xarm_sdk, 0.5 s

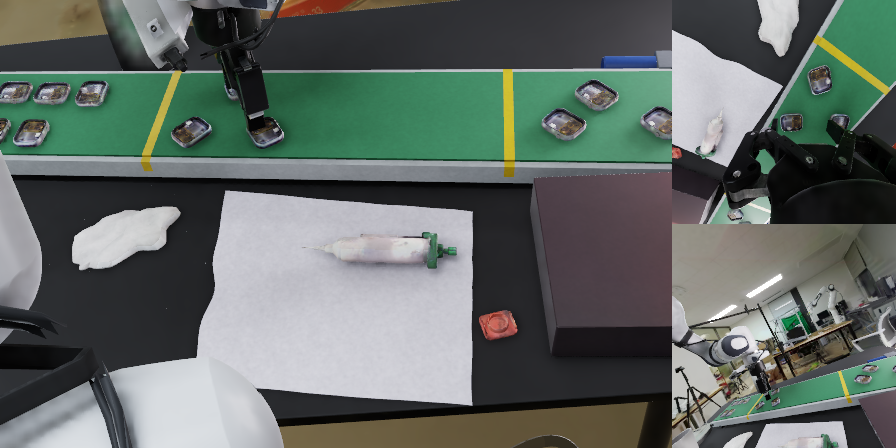R 610 49 92, -3 2 -100, 88 47 -2, 86. Camera -123 -204 748, 63 14 -76, 9 -99 -11
arm.set_servo_cartesian([609.7, 49.3, 91.6, -179.1, -1.7, 118.0])
arm.set_gripper_position(828)

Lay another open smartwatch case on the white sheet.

arm.set_servo_cartesian([603.3, 32.4, 73.8, -180.0, 0.0, 122.1])
arm.set_gripper_position(831)
